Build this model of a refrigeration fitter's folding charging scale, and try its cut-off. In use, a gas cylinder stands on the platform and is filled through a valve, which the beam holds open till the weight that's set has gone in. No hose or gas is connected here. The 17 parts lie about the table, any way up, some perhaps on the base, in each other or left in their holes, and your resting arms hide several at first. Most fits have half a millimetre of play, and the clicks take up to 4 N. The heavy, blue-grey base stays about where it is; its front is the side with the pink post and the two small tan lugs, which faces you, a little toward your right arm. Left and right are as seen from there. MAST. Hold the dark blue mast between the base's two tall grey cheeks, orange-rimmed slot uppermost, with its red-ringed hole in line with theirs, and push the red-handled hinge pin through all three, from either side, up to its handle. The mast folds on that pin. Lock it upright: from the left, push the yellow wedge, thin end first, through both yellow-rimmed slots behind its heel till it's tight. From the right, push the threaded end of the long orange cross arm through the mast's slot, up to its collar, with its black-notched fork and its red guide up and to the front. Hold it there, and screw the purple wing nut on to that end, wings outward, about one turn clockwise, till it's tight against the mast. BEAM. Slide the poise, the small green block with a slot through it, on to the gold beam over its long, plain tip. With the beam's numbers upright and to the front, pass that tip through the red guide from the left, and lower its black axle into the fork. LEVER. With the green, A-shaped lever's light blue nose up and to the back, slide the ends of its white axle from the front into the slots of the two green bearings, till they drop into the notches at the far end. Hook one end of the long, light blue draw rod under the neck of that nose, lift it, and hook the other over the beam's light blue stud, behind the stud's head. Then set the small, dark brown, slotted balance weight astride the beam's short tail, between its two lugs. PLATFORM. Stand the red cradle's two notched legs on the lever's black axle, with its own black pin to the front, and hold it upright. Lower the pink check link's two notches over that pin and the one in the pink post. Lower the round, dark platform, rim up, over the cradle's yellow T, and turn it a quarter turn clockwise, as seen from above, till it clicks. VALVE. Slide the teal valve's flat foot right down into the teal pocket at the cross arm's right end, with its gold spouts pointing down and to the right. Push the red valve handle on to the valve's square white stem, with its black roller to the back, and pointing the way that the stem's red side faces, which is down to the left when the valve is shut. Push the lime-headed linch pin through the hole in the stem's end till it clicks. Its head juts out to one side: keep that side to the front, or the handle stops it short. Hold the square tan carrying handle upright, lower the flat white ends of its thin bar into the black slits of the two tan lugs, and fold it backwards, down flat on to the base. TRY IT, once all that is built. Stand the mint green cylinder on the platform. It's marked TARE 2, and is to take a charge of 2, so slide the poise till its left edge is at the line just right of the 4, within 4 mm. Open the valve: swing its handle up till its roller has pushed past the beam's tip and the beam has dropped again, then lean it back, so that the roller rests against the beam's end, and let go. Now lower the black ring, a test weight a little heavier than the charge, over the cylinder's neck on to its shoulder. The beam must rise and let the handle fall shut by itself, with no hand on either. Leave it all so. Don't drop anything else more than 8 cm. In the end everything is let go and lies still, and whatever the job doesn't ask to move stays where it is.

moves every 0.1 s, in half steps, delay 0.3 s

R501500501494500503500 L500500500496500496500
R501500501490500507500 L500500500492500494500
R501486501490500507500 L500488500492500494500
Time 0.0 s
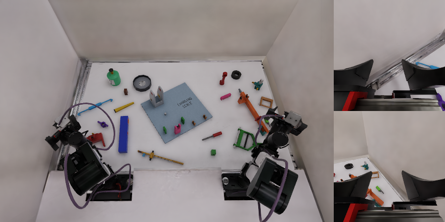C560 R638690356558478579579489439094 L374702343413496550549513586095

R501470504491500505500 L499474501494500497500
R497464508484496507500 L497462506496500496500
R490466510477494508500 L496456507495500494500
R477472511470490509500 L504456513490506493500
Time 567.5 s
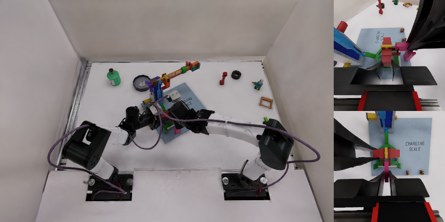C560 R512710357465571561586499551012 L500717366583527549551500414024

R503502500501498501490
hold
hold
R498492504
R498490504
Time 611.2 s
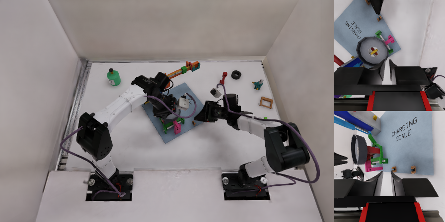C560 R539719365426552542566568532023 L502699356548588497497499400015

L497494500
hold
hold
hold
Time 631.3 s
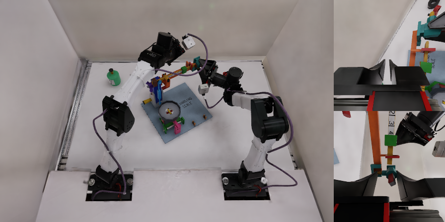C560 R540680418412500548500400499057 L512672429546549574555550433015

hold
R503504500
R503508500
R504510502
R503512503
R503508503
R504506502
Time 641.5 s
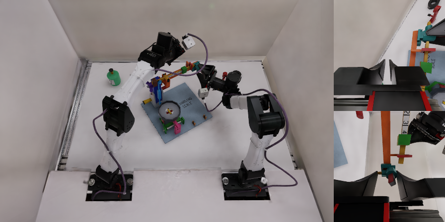C560 R541688418412500547500400501057 L512672429546549574555550433015

R500516500
R500516500
R500516500
R500516500
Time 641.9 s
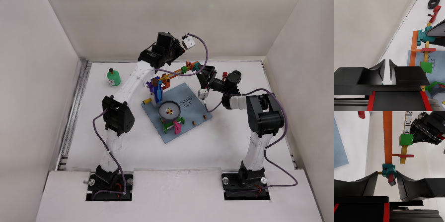C560 R541689418412500547501400500057 L512672429546549574555550433015

R500514500
R500510500
R500508500
R500508500
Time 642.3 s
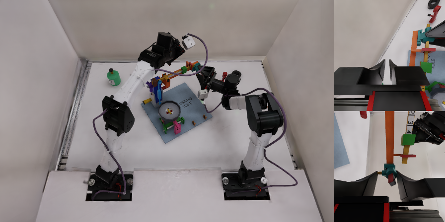C560 R541691418412500547501400500057 L512672429546549574555550433015

R500506500
R500506500
R500506500
R500506500
R500506500
R500506500
R500506500
R500506500
R500506500
R500506500
R500506500
R500504500
R500506500
R500506500
R500504500
R500504500
R500504500
R500504500
R500504500
R500504500
hold
R500504500499500501514
R500504500499502501512
R500504500499502501511
R500492500
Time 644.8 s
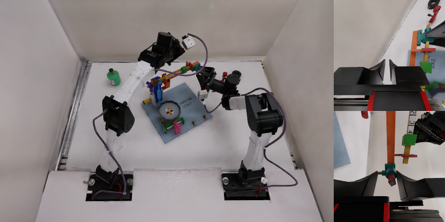C560 R541691418412500547500400500057 L512672429546549574555550433015

R500492500
R500492500
R500492500
R506484495504498502500
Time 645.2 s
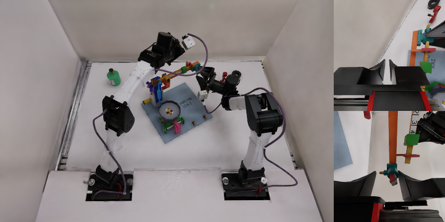C560 R541693418412501547500400502069 L512672429546549574555550433015

R512474489506496500500
R522478482506496500500
R530478480506496500500
R529478481506496500500
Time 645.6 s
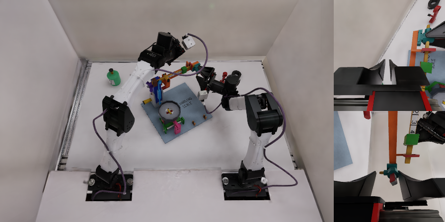C560 R541693418412501547501400502069 L512672429546549574555550433015

R526480484
R522480485503498500500
R522482485
R524482485
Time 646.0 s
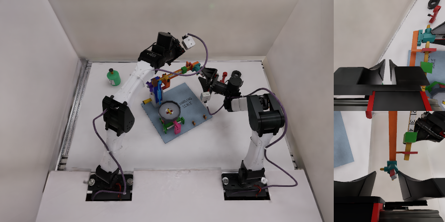C560 R544693416412500547501400502069 L512672429546549574555550433015

R523482487503500500500
R517474486
R512464486508496500500
R506458486511496500500
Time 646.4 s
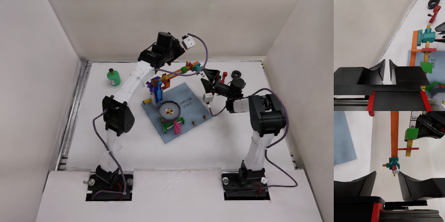C560 R548695415412501548501400504068 L512672429546549574555550433015

R503452489513496499500
R499450490514496500500
R497446491516494499500
R497448491516494499500
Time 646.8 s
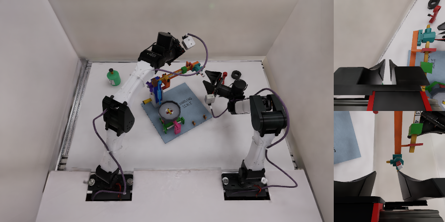C560 R550698414413503550501400508068 L512672429546549574555550433015

R497448491516494499500
R496452493514496500500
R497468497511498500500
R499486501507498499500
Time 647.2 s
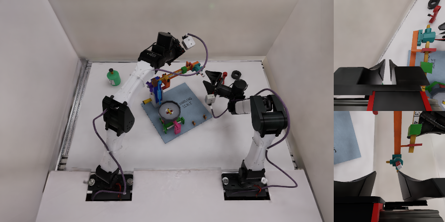C560 R550696413413502549501400506068 L512672429546549574555550433015

R500496503
R500496503
R500496506
R500496506
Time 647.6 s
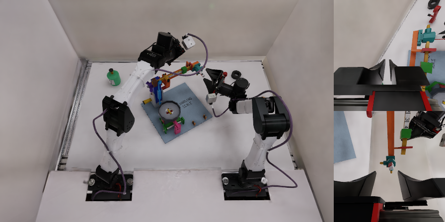C560 R550692412412500547501400503068 L512672429546549574555550433015

R501498504
R501502504
R501504501
R500504503
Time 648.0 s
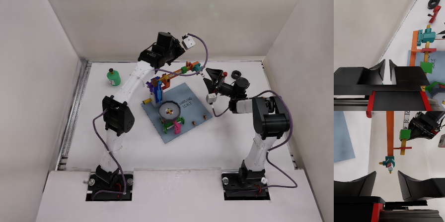C560 R550691413412500547501400501068 L512672429546549574555550433015

R501506501
R501506501
R501506501
R501506501
R501506501
R501506501
R500506500
R499506501
R504502507493508504470
R511498514488516511470
R511494514485518514478
R508492512484518515500
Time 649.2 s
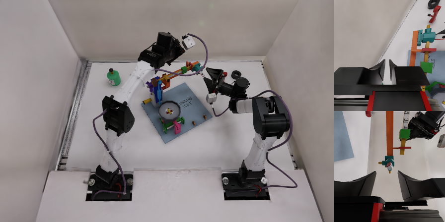C560 R550691413412500547501400500064 L512672429546549574555550433015

R507494507484518515500
R508494506484518518500
R507492502482518519500
R507490499482518522500
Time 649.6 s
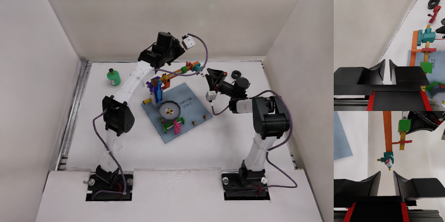C560 R553690416416498555505400505038 L512672429546549574555550433015

R509488497481520526500
R511482498482524531500
R514476498482526536500
R519470496483528541500
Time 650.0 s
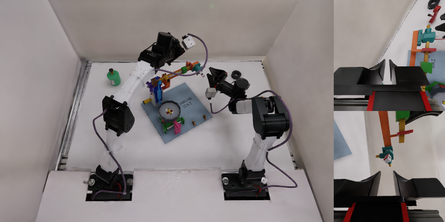C560 R555691417421497561512401511038 L512672429546549574555550433015

R521464494485530545500
R526460492484532548500
R526456487487532551500
R527452485489530552500
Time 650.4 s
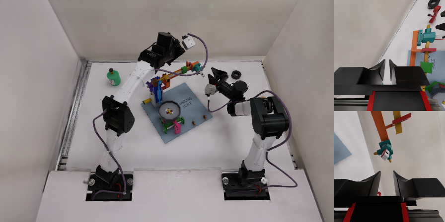C560 R558692419430494571527405518038 L512672429546549574555550433015

R529456484490530553500
R529462484490528556500
R529470484490528556500
R526476484490526556500
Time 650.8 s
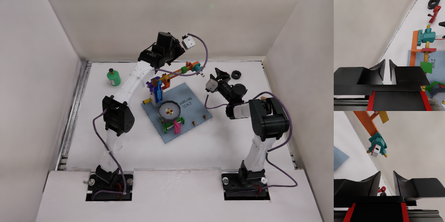C560 R562692419445488583550416521038 L512672429546549574555550433015

R526490487486526555500
R526502489484526553500
R526516489481526553500
R527528491480528552500
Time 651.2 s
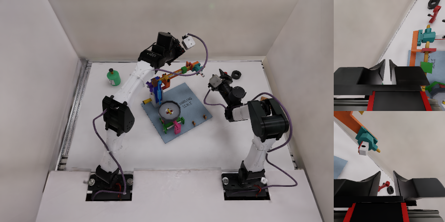C560 R566693418458485590567429520038 L512672429546549574555550433015

R524538491479528550500
R523548492479528550500
R524560491479528550500
R524570491479530550500
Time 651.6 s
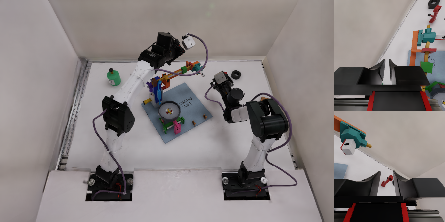C560 R570696418474486596583446515038 L512672429546549574555550433015

R527576488479532550500
R526576487482532550500
R525580482483534549500
R526582481486534546500
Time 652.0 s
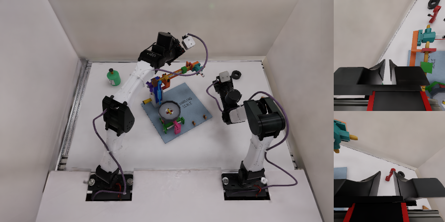C560 R574703418490492599594466507038 L512672429546549574555550433015

R516560482490526537500
R510550482493522531500
R506538483498518527500
R502538484498516524500
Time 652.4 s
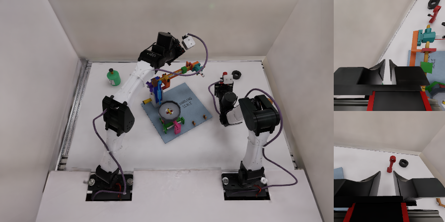C560 R579718417508503600599486492038 L512672429546549574555550433015

R498536486498512521500
R499522493501510516500
R499508501502506511500
R498502507504504510500
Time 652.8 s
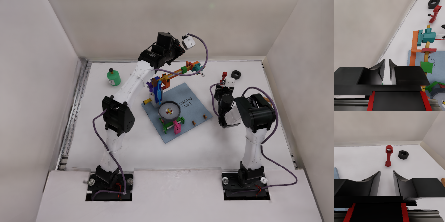C560 R581723416515507599599494485038 L512672429546549574555550433015

R500496514504504507500
R502496517505504506500
R502498517504504504500
R501502510503504506500
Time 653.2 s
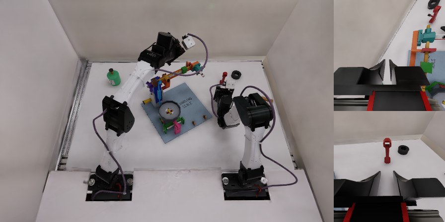C560 R581727416518509598598497482038 L512672429546549574555550433015

R503498506501504504500
R503494503503504506500
R504494502
R503496500
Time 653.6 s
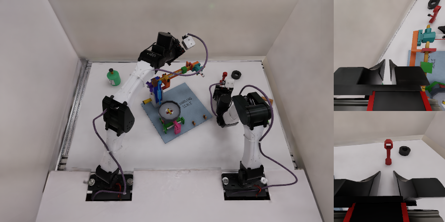C560 R581728418518508598598498482038 L512672429546549574555550433015

R503496500
R503496500
R503496500
R500496500
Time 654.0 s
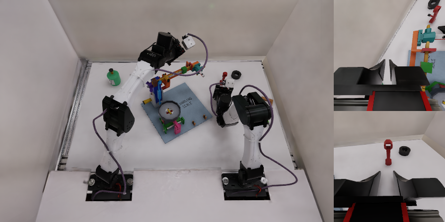C560 R581727418519508598598499481038 L512672429546549574555550433015

R500496500
R500496500
hold
hold
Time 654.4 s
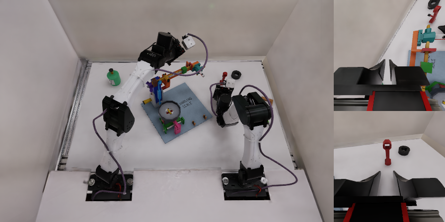C560 R581727418520508598598501480038 L512672429546549574555550433015

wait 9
R498500518499492499500
R498504535497486500500
R504504548499488499500
R506512547496490498500
R501528527492492497500
R497538520489492497500
R498536518489494497500
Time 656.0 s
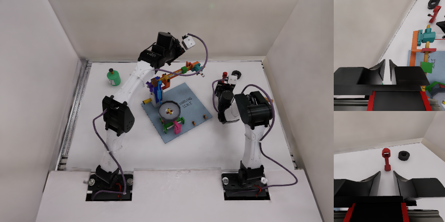C560 R583723424518504598598503482038 L512672429546549574555550433015

R501532518490496495500
R502530517492496497500
R500530514492496497500
R500532514492496497500
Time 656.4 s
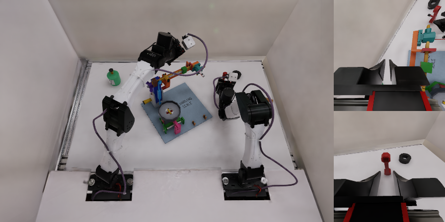C560 R584724428517504598598503483038 L512672429546549574555550433015

R501530516492496497500
R501528516492498497500
R501526513492498497500
R497528508492496497500
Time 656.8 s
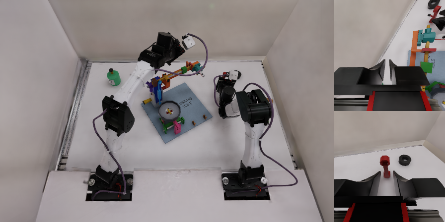C560 R585724431517504598598503483038 L512671429546549574555550433015

R497530503492496497500
R497532500492496497500
R497532500492496497500
R496530498492496497500
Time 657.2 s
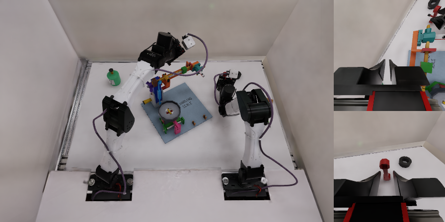C560 R585723432518504598598503482038 L512671429546549574555550433015

R496526498492498497500
R497516500494498497500
R499504501
hold
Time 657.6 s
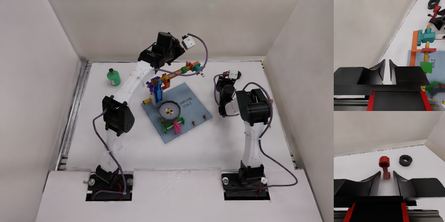C560 R585727432517507598599502483038 L512671429546549574555550433015

hold
R500498500500500500462
R500498500500500500462
R500498500500500500476
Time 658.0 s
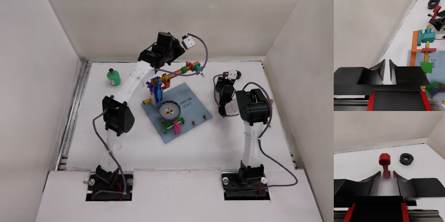C560 R585727432516508598599501484038 L512671429546549574555550433015

R500498500500500500489
R500498500501500501489
R500498500501500501489
hold
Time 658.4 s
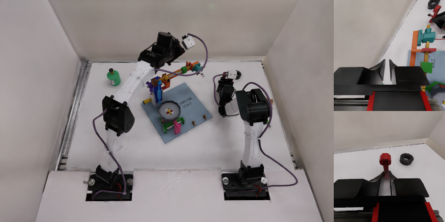C560 R585727432516508598599501484012 L512671429546549574555550433015

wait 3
R497480497499500501490
R494462497494498503490
R482438478492492515490
R470414460492484527490
R459390437496480537490
R456382424499478542490
R452398411497476547490
R451420401493474548490
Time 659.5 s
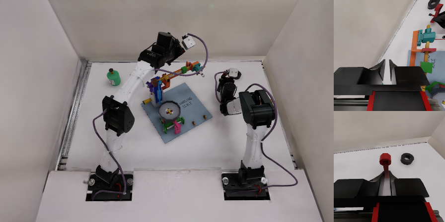C560 R582719428510513599599507489012 L512671429546549574555550433015

R452448400492476546490
R456462401489476544490
R462472413490480539490
R459474415492480541490
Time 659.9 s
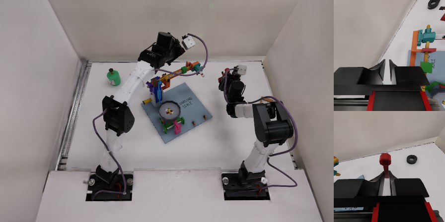C560 R576703416496513599596527500012 L512671429546549574555550433015

R456470415493480542490
R462476431496482537490
R452472438496478539490
R441470446497476544490
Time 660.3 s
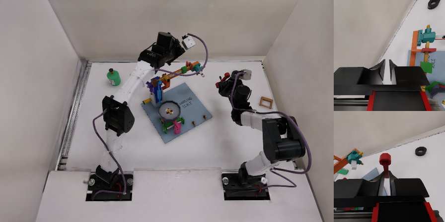C560 R571699403485515598590544507012 L512671429546549574555550433015

R431476453497472549490
R425476461498472551490
R420466474500468552490
R416458481504468554490
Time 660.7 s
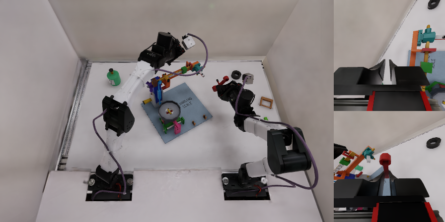C560 R566696397475513596581557513012 L512671429546549574555550433015

R417466488501466554490
R417474490500466552490
R424478492499468545490
R431476494502472540490
